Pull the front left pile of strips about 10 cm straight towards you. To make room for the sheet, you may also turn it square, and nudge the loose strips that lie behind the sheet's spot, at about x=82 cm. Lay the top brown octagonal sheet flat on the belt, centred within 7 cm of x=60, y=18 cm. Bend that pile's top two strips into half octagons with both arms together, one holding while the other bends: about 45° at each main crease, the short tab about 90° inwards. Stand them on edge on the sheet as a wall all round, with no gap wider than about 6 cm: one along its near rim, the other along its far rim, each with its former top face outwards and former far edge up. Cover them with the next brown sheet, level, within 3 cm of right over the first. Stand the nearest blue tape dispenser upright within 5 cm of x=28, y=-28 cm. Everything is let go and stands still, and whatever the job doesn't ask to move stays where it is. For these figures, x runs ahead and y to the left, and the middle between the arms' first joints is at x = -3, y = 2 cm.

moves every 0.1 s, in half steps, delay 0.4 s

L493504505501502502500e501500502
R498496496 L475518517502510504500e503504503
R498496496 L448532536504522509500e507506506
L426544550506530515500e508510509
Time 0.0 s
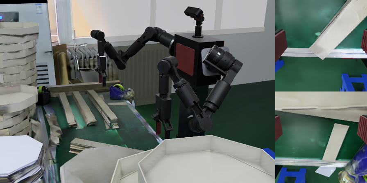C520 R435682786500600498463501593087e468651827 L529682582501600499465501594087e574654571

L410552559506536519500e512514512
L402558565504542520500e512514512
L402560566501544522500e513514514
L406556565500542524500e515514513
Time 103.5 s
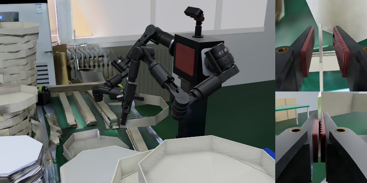C520 R509673698586500450450501414002e478657805 L480672612480598497484500599017e548626570

hold
L500498504500516500499
L499500507500532500499
L499500507500536500499
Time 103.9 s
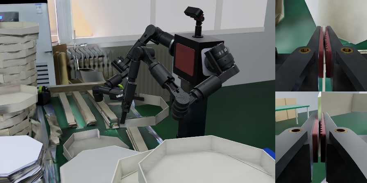C520 R509673698586500450450501414002e478657805 L479672612479598497484499599002e548626569

L501500508500536500499
L501500508500536500499
L501500506500534500499
L501500506500534500499
L503500507500536500499
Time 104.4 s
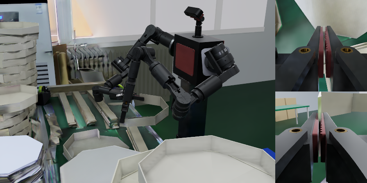C520 R509673698586500450450501414002e478657805 L479671614478598502507500600002e549626568

L503500507500536500499
L503500507500536500499
L503500507500536500499
L505502507500536500498
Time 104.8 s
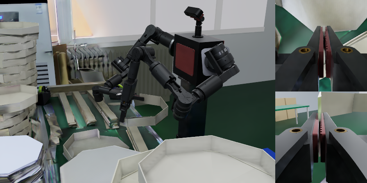C520 R509673698586500450450500414002e478657805 L479671615479598507534500594002e550625567

L505500507502536499498
L504500505502536499498
L504500505500534500498
L507500506500534500498
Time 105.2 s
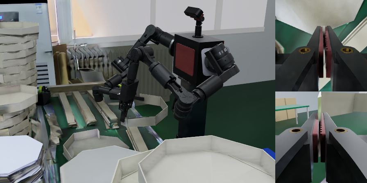C520 R509673698586500450450501414002e478657805 L480672617482598513561501579002e551624565

L507500506500536500498
L506500504499536498498
L508500503499536498498
L508500503500536500498
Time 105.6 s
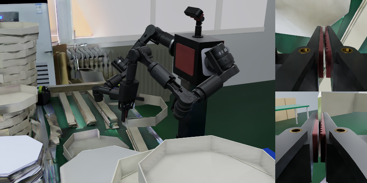C520 R509673698586500449449501414002e478657805 L481672618486598517578500563002e551623565

L508502503500536500498
L508500503500536500498
L508500503500536500498
L508500503500534500498
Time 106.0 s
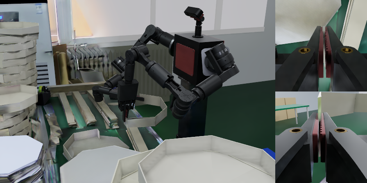C520 R509673698586500449449500414002e478657805 L483672619492598520593501536002e550622566

R500500500500498500540 L505500502500518500499
R500500500500498500540
R499500498498500501534
R500500500498500501514
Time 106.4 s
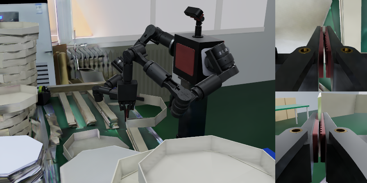C520 R509673698586500449449500414002e478657805 L485672619497598521600501509002e549621566

hold
hold
hold
hold
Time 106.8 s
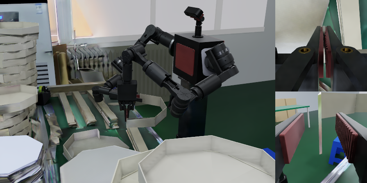C520 R509673698586500450450502414040e478657805 L485672619497598521600501508002e548621567

R491494504
R482488510
R477486512
R477484512
R477484512
R477486512
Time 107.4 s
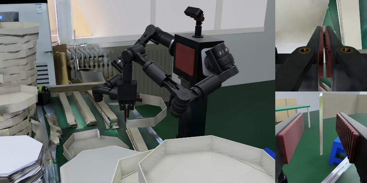C520 R508672699587500450450501413041e477656805 L485672619497598521600501508002e548621567

R477484512
R486490508
R490490511500502500540
R490488517502504499540
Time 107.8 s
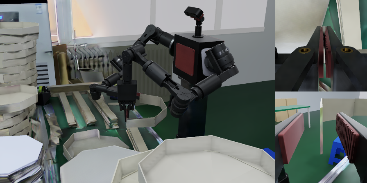C520 R503669702587500450450501413041e475655806 L485672619497598521600501508002e548621567

R488484523500506500534 L500498500
R486486523500506500515
R486486523500504500505
R486486523501504502500 L500498500
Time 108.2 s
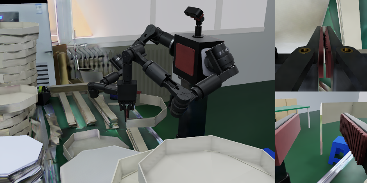C520 R500665704586500449449500414070e474654808 L485672619497598521600501508002e548621567

R488486523501506502500
R488486523 L500496500
R491492515
R491490515500504500500
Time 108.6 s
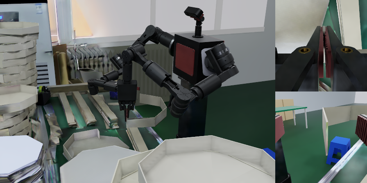C520 R498663708584500446446501416083e474655815 L485672619497598521600501508002e548621567

R488486518
R488486523500506500500 L500498500
R488486523
R488486523500506500500 L500498500
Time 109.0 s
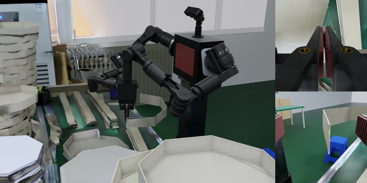C520 R496660711583501444444501417083e473655820 L485671619497598521600501508002e548621567

R485484522
R486486523500504500500 L500498500
R488486523500506500500 L500496500
R492492517
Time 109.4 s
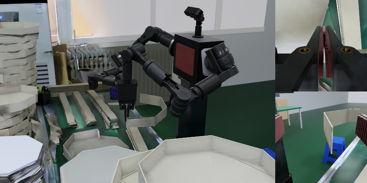C520 R494657715581500442442501419083e474655827 L485671619497598521600501507002e548621567

R493492514
R491490515500502500500
R491488515500504500500 L500498500
R491490515
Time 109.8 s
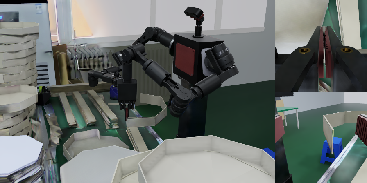C520 R491654720579500439439500421083e474654833 L485671619497598521600501507002e548620567

R493492514500504500500
R494494511 L500498500
R494494511
R493494509
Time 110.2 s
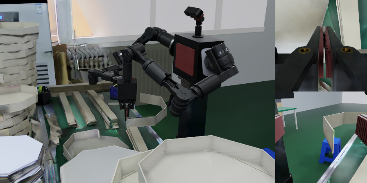C520 R489652723578500437437500422083e474654836 L485671619497598521600501507002e548620567

R495494509500502500500
R497494508 L500498500
R496496506500502500500
R496496506
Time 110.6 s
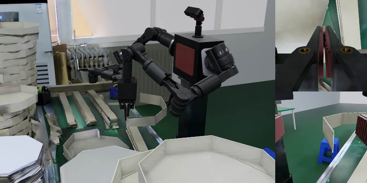C520 R488651725577500436436500423083e474653839 L485670619497598521600501507002e548620567

R496496506
R496496506502502499500
R497496503
R497498503
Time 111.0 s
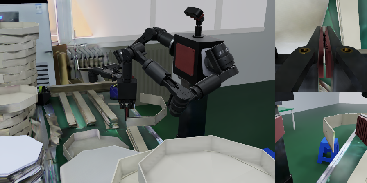C520 R488650726576500435435500424083e474653841 L485670619497598521600501507002e548620567

R497498503 L500498500
R498498505
R498498505500502500500
R497498503
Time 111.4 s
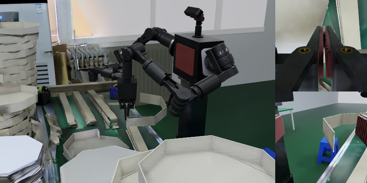C520 R487649727576500435435501424083e474652842 L485670619497598521600501507002e548620567

R497498503
R497496503
R499496503
R499498503
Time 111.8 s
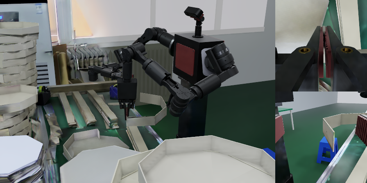C520 R487649728575500434434501425083e475652843 L485670619497598521600501507002e547620567

R497498503500502500500
hold
hold
hold
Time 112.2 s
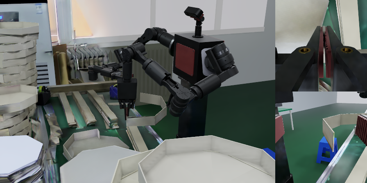C520 R486648729575500434434501425083e475652844 L485670619497598521600501507002e547620567

hold
hold
L491502500e497500503
L468506496504492500498e491500510
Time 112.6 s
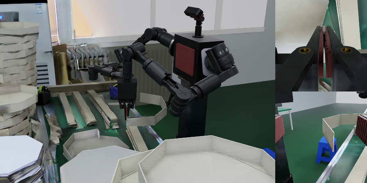C520 R486648729575500433433500425083e475652845 L485670619497598521600501507002e547620567

L437516495507484501498e485504520
L413528490507478501498e476506530
L398538486507474501499e470506537
L393550475505472502498e468506542
L397564464503470501498e468506547
L412574458499472498498e469506548
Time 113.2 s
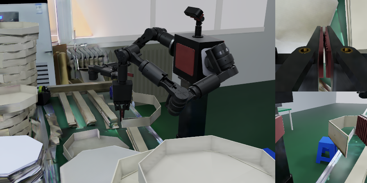C520 R486648729574500433433501426083e475652845 L474673618495597524598501518002e544621571

L430578454497474497498e471504548
L449578452494478496498e475502543
L466570456494484496498e477500538
L479554466494488496498e483500531
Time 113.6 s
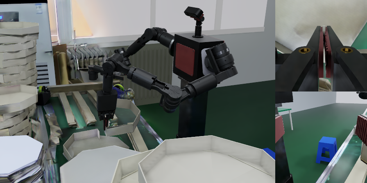C520 R486648729574500433433501426083e475652845 L453685610489596524593501537002e538622579

L489534481497492497498e489498520
L496514495e495498509
hold
hold
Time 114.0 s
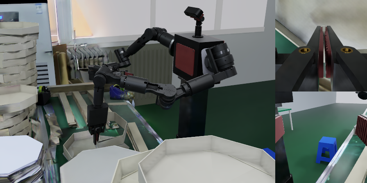C520 R486648729574500433433501426083e475652845 L445699601489598519587501549002e534622586

hold
hold
L511498504
L523500508
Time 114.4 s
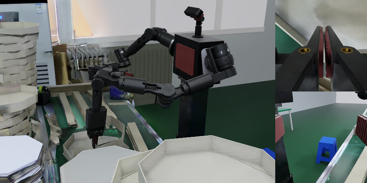C520 R486648729574500433433501426083e475652845 L444701600489598518586500551002e534622587

L518508505
L508518499
L502524499
L500528500
L500530500
L500530500
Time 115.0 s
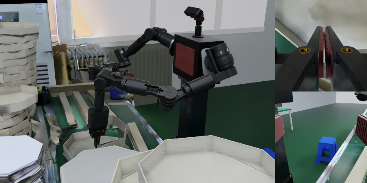C520 R486648729574500433433501426083e475652845 L447702602489598518587501550002e536625586

L502530499
L502524499
L501522493
L503524488
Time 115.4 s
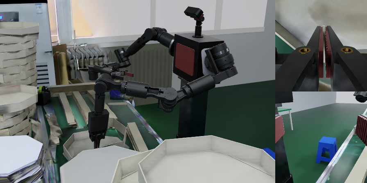C520 R486648729574500433433501426083e475652845 L446707602488598518586501550002e536627586

L504524485
L504526485
L502516490
L501516493
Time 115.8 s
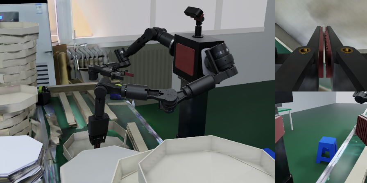C520 R486648729574500433433501426083e475652845 L447712601488598518587501550002e537628587

L501518493
L502514495
L499504498
L500500500500502500514
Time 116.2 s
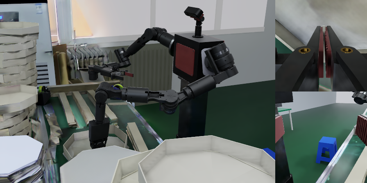C520 R486648729574500433433501426083e475652845 L447716598489598518587501550002e537629586

L500500500500502500513
L500500500500500500511
hold
hold
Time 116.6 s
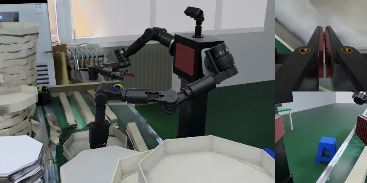C520 R486648729574500433433501426083e475652845 L448718598489598518587501550003e537630587

hold
hold
L500456500
L500412500
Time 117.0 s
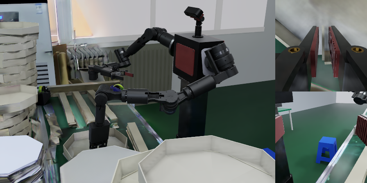C520 R486648729574500433433501426083e475652845 L448718597489598518587501550013e537629586

L497396477496486502529
L496398456492472501529
L498400446490470502522
L498400446490470502506
L497400447491468504500
L495400448491468504500
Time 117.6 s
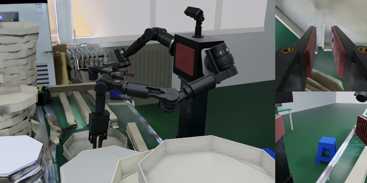C520 R486648729574500433433501426084e475652845 L448700594488598515581501559036e537624582

L497400447491470504500
L496400450492470506500
L498438470495482504500
L498478490
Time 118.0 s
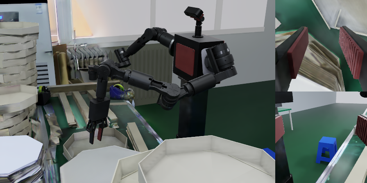C520 R486648729574500433433501426084e475652845 L448683585484599506567506574041e538618578

hold
hold
hold
hold
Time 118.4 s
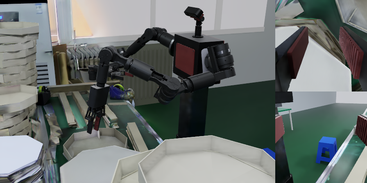C520 R486648729574500433433501426084e475652845 L447667577481598499553511584041e537611576

L499502498e500500500
L497506488498492501500e503502497
L494510472497482503500e506504493
L490514456495474504500e509504490
L490518441494466507500e510504489
L489520429493460509500e513508485
L490522417493456509500e514508483
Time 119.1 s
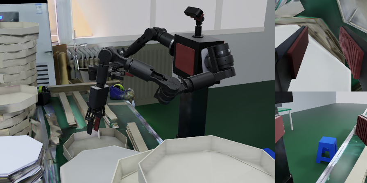C520 R486648729574500433433501426084e475652845 L446668575480598497548512587041e537612576

L491522408492452512500e516506482
L491522399491450515500e520506480
L495520393489448516500e522508480
L497518388489448520500e522506480
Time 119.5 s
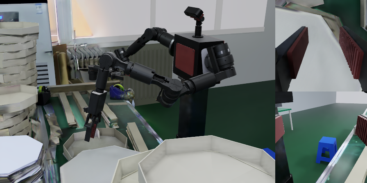C520 R486648729574500433433501426084e475652845 L444671561476596487520517596041e540613573

L498514385488448523500e525508476
L504512383488450523500e524506479
L503508387489452524500e522506480
L507504390490454526500e524506479
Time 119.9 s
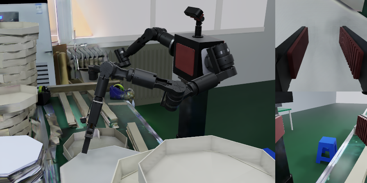C520 R486648729574500433433501426084e475652845 L442675543473593474484522596041e543614570

L508500394490460526500e524504481
L511498399490464526500e524504481
L512496408491466526500e521504482
L512496416492470523500e520502485
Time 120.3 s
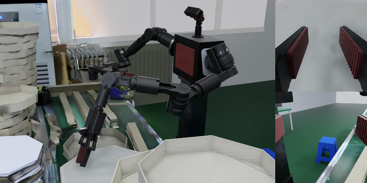C520 R486648729574500433433501426084e475652845 L441677518469584455441521578041e548616565

L510494428492474523500e518502486
L508492438494480520500e518502486
L509494446495484518500e517502488
L507496460496486515500e513500490
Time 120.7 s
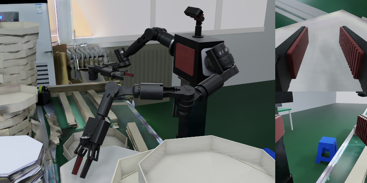C520 R486648729574500433433501426084e475652845 L443676499467575443420511559041e553616561

L507498471498490510500e508500494
L504498483498496505500e505500496
L503498492e504500498
L502500495
